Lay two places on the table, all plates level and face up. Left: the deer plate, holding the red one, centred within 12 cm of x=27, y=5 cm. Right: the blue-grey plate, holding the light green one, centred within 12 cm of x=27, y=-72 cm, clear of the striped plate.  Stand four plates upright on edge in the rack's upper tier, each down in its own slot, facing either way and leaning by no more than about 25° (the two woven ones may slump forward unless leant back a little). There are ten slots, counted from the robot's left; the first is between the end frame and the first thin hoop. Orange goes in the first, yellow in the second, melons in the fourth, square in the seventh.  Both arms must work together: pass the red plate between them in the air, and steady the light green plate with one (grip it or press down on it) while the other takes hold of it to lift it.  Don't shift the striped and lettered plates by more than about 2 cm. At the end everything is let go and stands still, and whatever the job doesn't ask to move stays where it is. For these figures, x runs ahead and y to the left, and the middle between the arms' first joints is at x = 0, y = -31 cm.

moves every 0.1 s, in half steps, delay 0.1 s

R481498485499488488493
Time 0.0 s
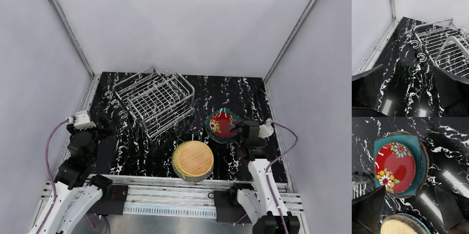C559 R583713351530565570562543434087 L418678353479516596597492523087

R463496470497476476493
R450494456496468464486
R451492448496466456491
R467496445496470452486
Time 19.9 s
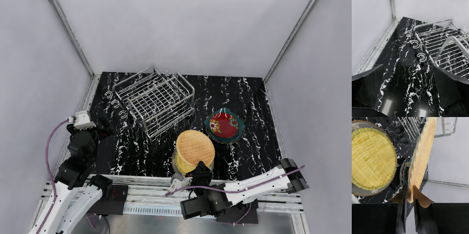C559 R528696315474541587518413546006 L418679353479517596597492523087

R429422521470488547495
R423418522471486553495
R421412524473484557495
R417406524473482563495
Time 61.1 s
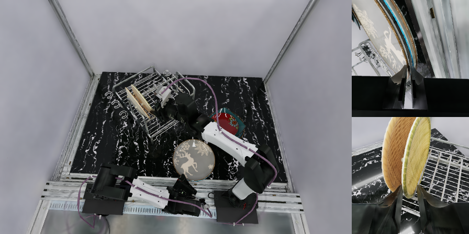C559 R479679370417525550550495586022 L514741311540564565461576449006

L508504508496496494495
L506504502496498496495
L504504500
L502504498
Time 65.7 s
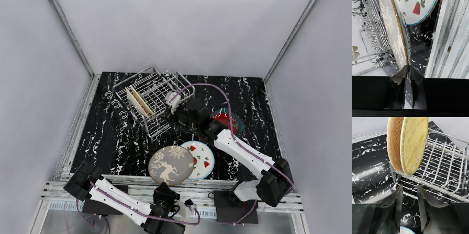C559 R492679363419530551550488586022 L491716296531561573504576435005

R585558486508512462500 L370536510491456520496
R590558488508512460495 L359544521495460526496
R594556490510514459495 L353548529499462530496
R592558490508514460500 L353546533500464532496
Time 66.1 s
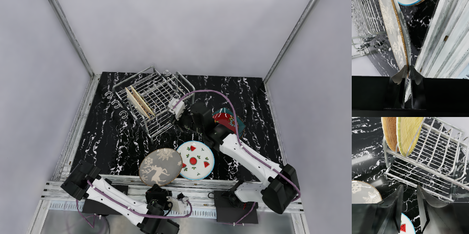C559 R501684361426540554549477584019 L482720296522565573519570432005

R598562487508514458500 L350540539502464534496
R602564487510514455500 L350532543504466536496
R596560487508514458500 L358526543506470538496
R600560487508514456500 L356522545506470540496
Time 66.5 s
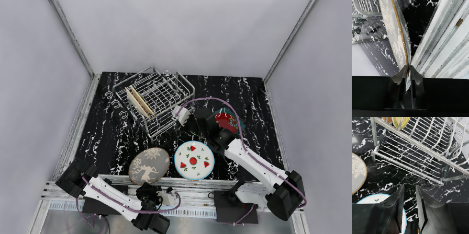C559 R512691359437550559547464580018 L470726300514566574526569433005

R600558489510514455500 L354518549508468540496
R594558490508512458500 L360514549508470540496
R600560487508514456500 L356512551508470544496
R600558487508514456500 L358508551508470544496
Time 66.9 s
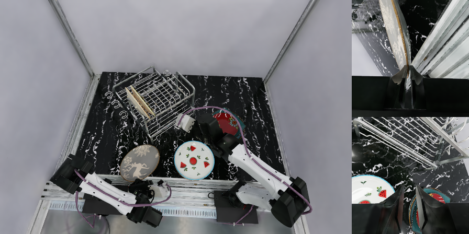C559 R522697357449557564543452577018 L460730305507566575532570436005

R596556487506514460500 L362506547508472546496
R600556487506514458500 L360504549508472548496
R602556489506514456500 L362502551508470550496
R594554488506512458500 L368500546508472548496
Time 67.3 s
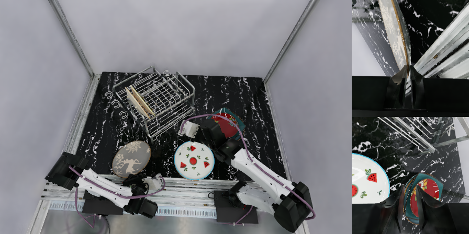C559 R533704356462563568536443573018 L451732311498565576536571440005

R597556485506512456500 L368500550508472550496
R601556485506512454500 L374498552508474550496
R596550487506512458500 L380498550508476550496
R598550487506514456500 L382498554507476554496
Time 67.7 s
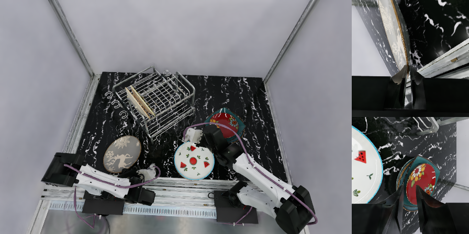C559 R544711354477567571527435571018 L441734318484562577542575448005

R598550487506514454500 L387498557507476558496
R590544488506512458500 L394496553505480556496
R594544488508512458500 L398500555505480558496
R592538490510512459500 L408502552503486560496
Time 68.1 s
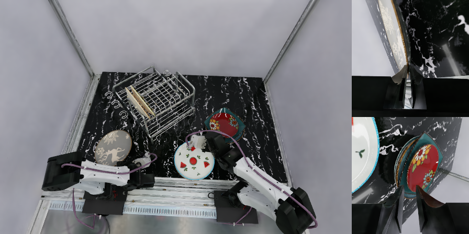C559 R555718352493570571516430570018 L432736328468558575545579459005

R588534492512512461500 L416504550501486560496
R564522495509510472500 L422510540499490556496
R542506498509508482500 L433514527496496552496
R526496501508506490500 L441518517494498546496
